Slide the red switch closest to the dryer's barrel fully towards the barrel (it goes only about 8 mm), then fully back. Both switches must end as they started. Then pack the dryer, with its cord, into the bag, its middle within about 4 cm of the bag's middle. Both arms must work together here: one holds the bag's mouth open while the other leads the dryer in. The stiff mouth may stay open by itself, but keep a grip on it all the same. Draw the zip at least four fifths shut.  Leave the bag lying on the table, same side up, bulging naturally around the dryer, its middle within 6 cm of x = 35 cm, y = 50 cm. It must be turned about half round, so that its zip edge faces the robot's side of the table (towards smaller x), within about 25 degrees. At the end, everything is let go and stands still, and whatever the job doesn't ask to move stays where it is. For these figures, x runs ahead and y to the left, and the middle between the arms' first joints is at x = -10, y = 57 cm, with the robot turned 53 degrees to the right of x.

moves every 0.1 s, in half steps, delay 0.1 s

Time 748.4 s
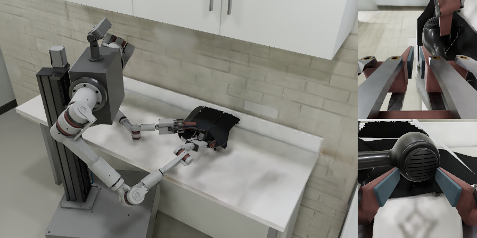C535 R544813649555537575581499441059e445791520 L522796658600500507499600501009e391805723

R505498506
R503500506
R503500506
R503498506500498500500
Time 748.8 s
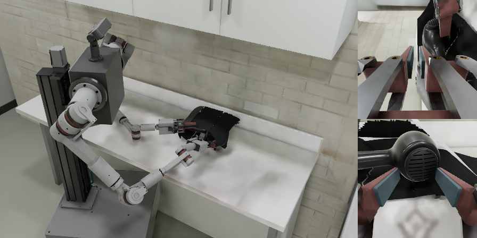C535 R545813650555537575581500441059e444792522 L522796658600500507499600501009e391805723

R503498506
R503498506e490510517
R503498506502498500500e488512519
R503498506
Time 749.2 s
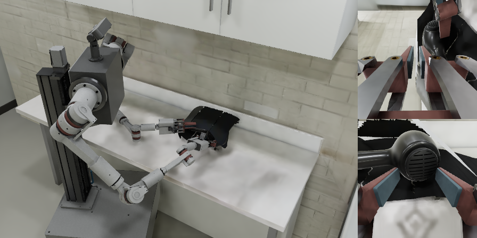C535 R546813651554537576582499442059e444792524 L522796658600500508500600500009e391805723

R502498504
R502498504
R503498506500498500500
R503498506
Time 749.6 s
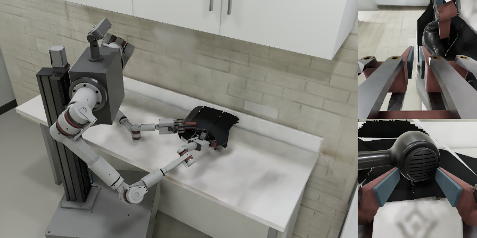C535 R546813651553537576582500443060e444792525 L522796658600500508500600501009e391805723

R503498506e497504512
R503498506e496506515
R502496504
hold
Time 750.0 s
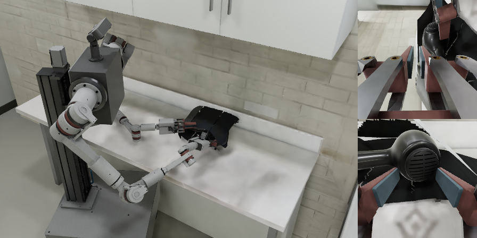C535 R546814652553537576582499443060e444792526 L522796659600500508500600501009e391805723

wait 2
R496496496500498502504 L500504500
R491494491 L500508500
R492492487 L500508500
R493494489 L502506502
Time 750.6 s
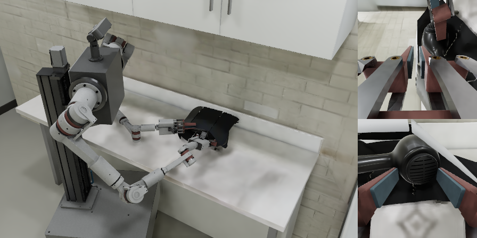C535 R545811651552536577583500444063e444792525 L522797658600500507500600501009e391805723

R493496491 L502504502500500500523
R493496491 L500502502500500502523
R495496491 L500500502498500502517
R495498493
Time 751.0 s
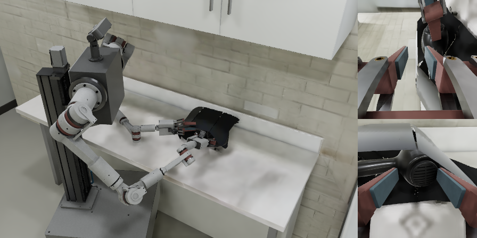C535 R544809650552536578583500444063e443792523 L522797657600501506499600501031e391805723

R495498494
R497496494
R497496494
R497498494
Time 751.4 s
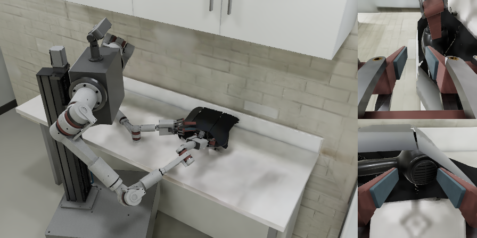C535 R543809649552536578583500444063e442793522 L522797657600501506499600501031e391805723

R498498496
R498498496
R496498496
R498498496
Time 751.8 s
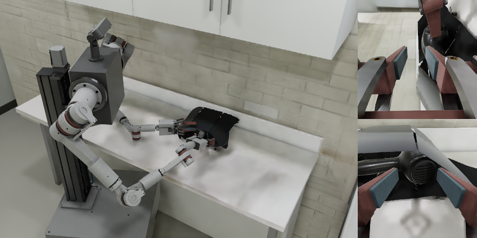C535 R542808648552536578583500444063e442793521 L522797657600501506499600501031e391805723

R498498496
R498498496
R498498496
R498498496
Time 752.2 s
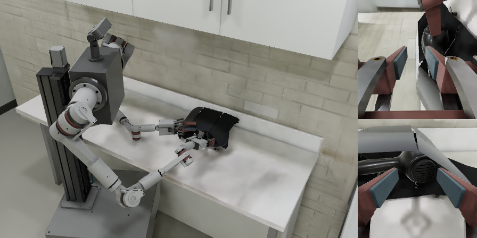C535 R542808647552536578583500444063e441793521 L522797657600501506499600501031e391805723

R498498496
R498498496
R498498496
R498498496
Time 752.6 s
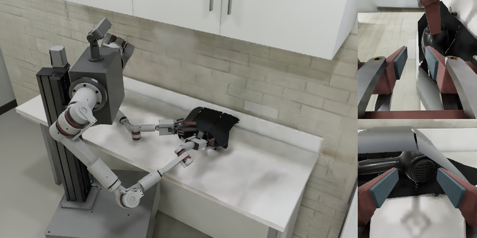C535 R541808647552536578583500444063e441793520 L522797657600501506499600501031e391805723

hold
hold
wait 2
R497498490 L493500493
R496496478 L486500487
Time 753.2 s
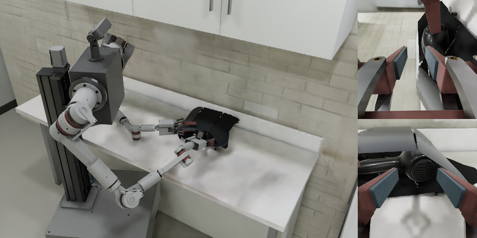C535 R541807646552536577583500444063e440793518 L522797657600501506499600500031e391805723

R495494472 L484500484
R496496480 L488500487
R498498480 L491498489
R495496474 L486498485
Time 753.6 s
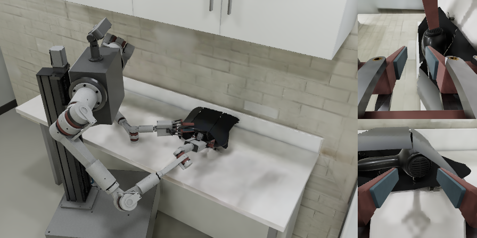C535 R540807641552536578583501444063e439792515 L519797654600501506499600500031e389804721

R495496472 L484500484
R496496482 L491500489
R498496480 L497500488503502508513
R495496474 L498500484506502515513
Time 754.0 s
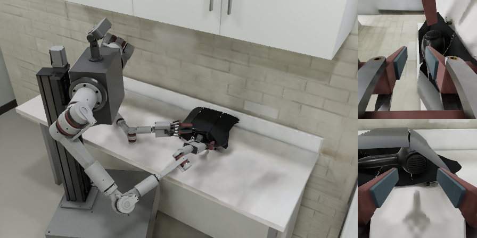C535 R539805636552536578583501444063e437792511 L517797651600503505497600502036e387804719

R495496472 L498500484504502516509
R496496480 L499500488501502512500
R496496480 L503502492502502514500
R495496476 L509502491504504518500e497496476
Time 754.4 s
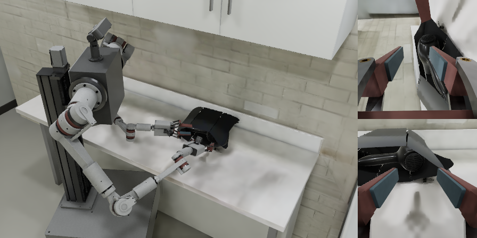C535 R538805631552536577583501444063e435791507 L517798648599514504485599506044e384802713

R495496472 L509502491504504520500e505498475
R496496480 L507498491504504514500
R498496480 L507498493504504514500
R495496474 L509500491504504518500
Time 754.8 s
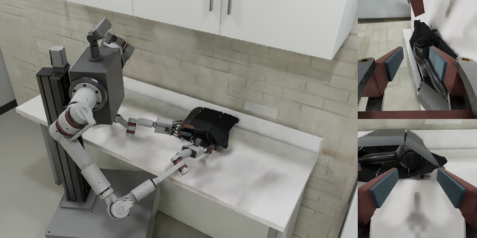C535 R537804626552536578583501444063e433790503 L519798647596527501473596510044e385801707

R495496472 L511500491504502520500e531504472
R496498480 L507500495502502514500e543512493
R498496480 L511492491501504512500
R495496476 L511498491506504517500
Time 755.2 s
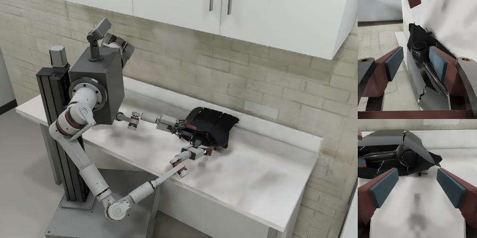C535 R536803622552536577583501444063e431790499 L520799645592540500460591514044e390801702

R495496472 L511498491504504520500e551504472
R496498480 L507498493502502514500e560512495
R498496480 L513492490503504512500
R495494476 L513500490504504518500
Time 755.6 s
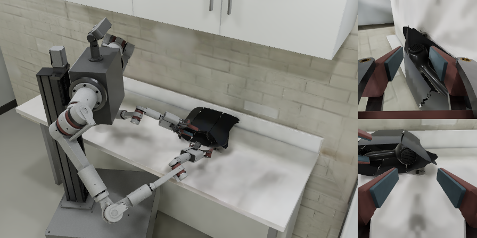C535 R535802617552536577583501444063e429788495 L521800643586552499449584519044e399802696

R495496472 L513498490504504518500e570502478
R496498480 L509498493504502514500e579510503
R496498480 L515492492503504512500
R495494474 L515498492504504516500
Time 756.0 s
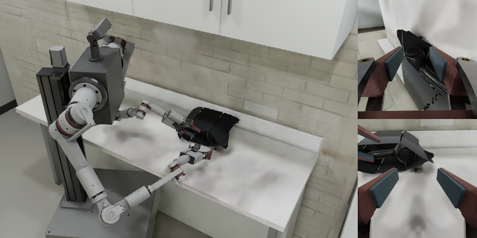C535 R534801612552536577583501444063e427787492 L524800641578562499440577523044e411801692

R495494472 L515502492504504520500e576492481
R496498480 L511498493504504514500e581500503
R496498480 L517494494505504509500
R495494476 L515502492506504517500
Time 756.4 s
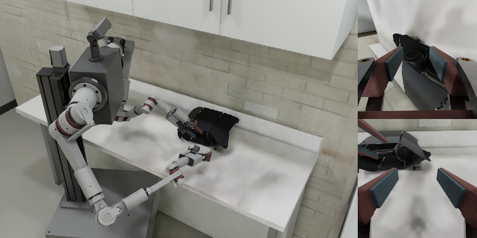C535 R533800607552536577583501444063e425786489 L526801641570572499431567527044e425799688

R495494472 L517504492504502520500e592484496
R496498480 L518498496503502512500e578490509
R499500492 L519498494506504513500
L521508492506506521500
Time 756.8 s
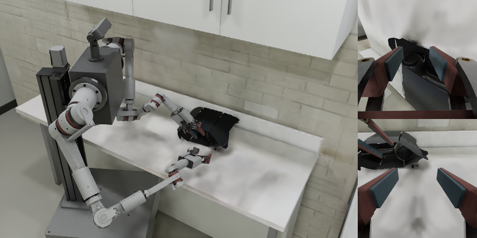C535 R532799603552536577583501444063e423785486 L529802639559581501423556531044e439796687

L521508494504504520500e581474501
L523506493504504518500e575474504
L526508497506504517500
L524508495506504517500
